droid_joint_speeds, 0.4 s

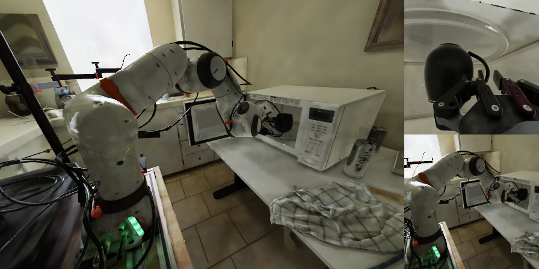R joints 22 63 -11 -84 -8 211 16, 839 239 127, 85 25 -46, -27 96 3, 27. Camera 92 -385 469, 35 84 -41, 90 -43 -9

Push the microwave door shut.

[0.05, -0.78, 0.01, -0.87, -0.19, -0.25, -0.04, 0.70]
